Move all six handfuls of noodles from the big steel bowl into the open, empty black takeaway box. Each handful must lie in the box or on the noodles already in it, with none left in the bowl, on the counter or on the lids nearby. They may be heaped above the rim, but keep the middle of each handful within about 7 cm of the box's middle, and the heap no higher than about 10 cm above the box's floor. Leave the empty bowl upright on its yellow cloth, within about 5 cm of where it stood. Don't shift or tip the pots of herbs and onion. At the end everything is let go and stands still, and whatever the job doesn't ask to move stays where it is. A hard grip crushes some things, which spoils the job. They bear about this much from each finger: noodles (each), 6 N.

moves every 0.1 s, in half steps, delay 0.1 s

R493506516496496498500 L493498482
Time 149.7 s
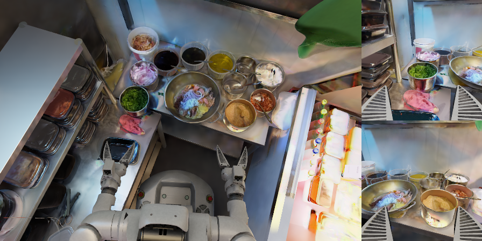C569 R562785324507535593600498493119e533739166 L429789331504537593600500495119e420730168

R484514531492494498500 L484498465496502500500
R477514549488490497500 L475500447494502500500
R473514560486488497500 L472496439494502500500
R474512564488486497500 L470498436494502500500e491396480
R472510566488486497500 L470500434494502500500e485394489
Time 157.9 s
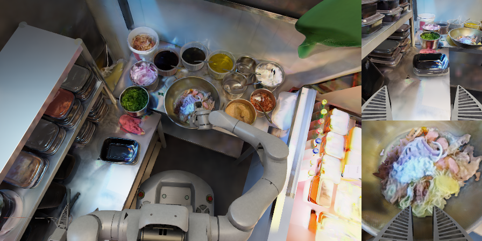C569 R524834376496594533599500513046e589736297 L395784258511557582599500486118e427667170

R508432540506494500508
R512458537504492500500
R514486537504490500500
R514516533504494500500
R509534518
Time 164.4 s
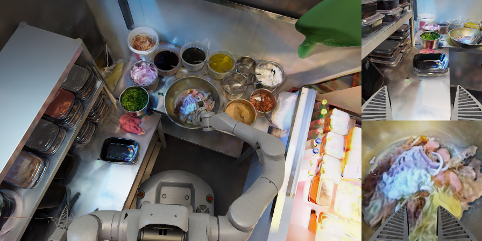C569 R526842388492590543598499520053e589735297 L395784258511557582599500486118e427667170

R497430514
R499428512
R501454510
R500482506
hold
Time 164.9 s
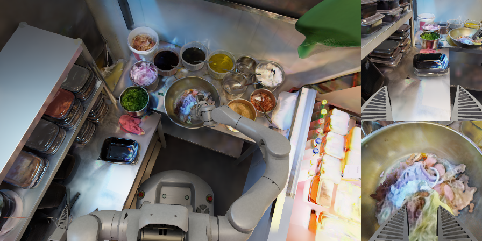C569 R526831390492590543598499520053e590730299 L395784258511557582599500486118e427667170

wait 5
R482490501500494500500
R462486502500490500500
R444480505500486500500
R436478504500486500500
R430476504500484500500
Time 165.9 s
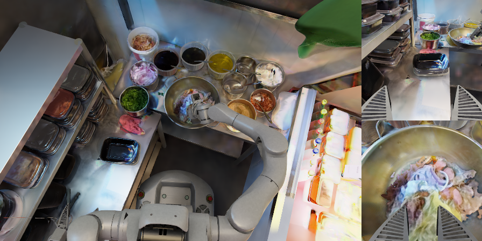C569 R518828390489590542596499527053e587729302 L395784258511557582599500486118e427667170

R430480502502484500500
R430482504502484500500
R430486504500482500500
R430488508502482500500
R430490508502482500500
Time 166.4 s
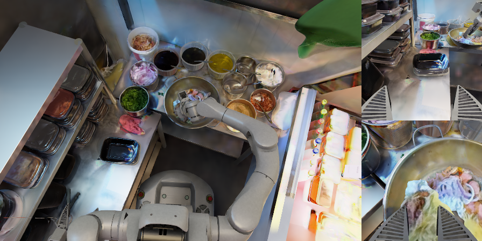C569 R499823390482590540591499542053e576727308 L395784258511557582599500486118e427667170

R428494506502482500500
R430496506502482498500e445510517
R430498502500482498500e443512515
R430506496498482500500
R430504494500482500500
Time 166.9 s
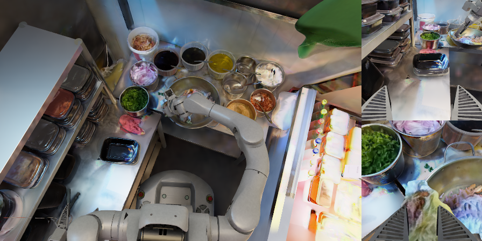C569 R483822391477590537584499554053e565727312 L395784258511557582599500486118e427667170

R432500494502482500500
R433498488502482498500
R435498484500482498500
R435498478500480500500
R438498473502480500500e464508500
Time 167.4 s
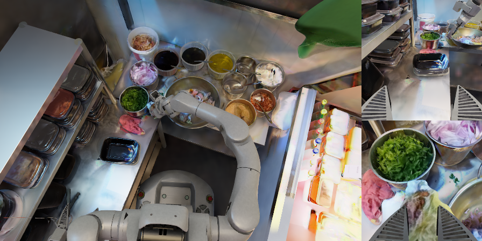C569 R463821387470590532573500568053e553727314 L395784258511557582599500486118e427667170

R444498467502480500500e472512498
R443504455500480500500
R447504451502480500500
R449500449502480502500
R453502447500480502500
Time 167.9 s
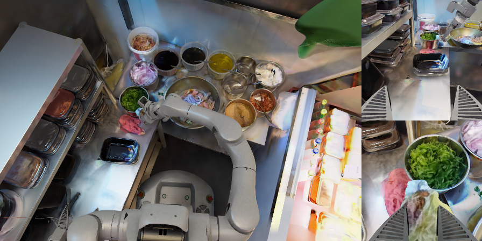C569 R450820376464589528561500579053e547728314 L395784258511557582599500486118e427667170

R455500446502482502500
R457498446502482502500
R457498446502482502500
R457498446502482502500e486516495
R455498446502482502500e484518493
